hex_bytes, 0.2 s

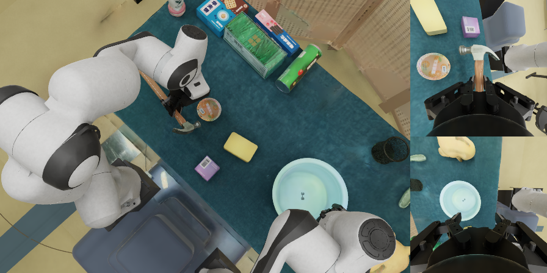R 288 921 -65, -2 100 -1, -71 -2 -71, 85. L -102 1086 303, -22 89 -40, -76 -41 -51, 20. Camera 1238, 0 98 19, 100 0 0

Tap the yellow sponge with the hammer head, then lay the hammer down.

80080080080080080000493378980876D8696E2FFF
